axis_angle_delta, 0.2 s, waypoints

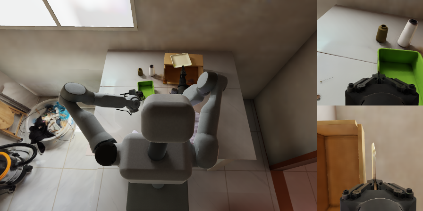R 703 -176 190, 100 -5 0, 0 -1 100, 6. L 560 156 63, 75 1 -66, 14 -98 13, 2. Camera -189 -18 1244, 47 1 -88, 2 -100 0

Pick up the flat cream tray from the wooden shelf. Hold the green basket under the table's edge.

right position: -0.2 -0.9 0.9; rotation: -0.14 0.00 0.99 4.2; gripper: 0.0
left position: -0.1 -0.2 0.8; rotation: -0.88 0.34 -0.33 0.2; gripper: 0.0
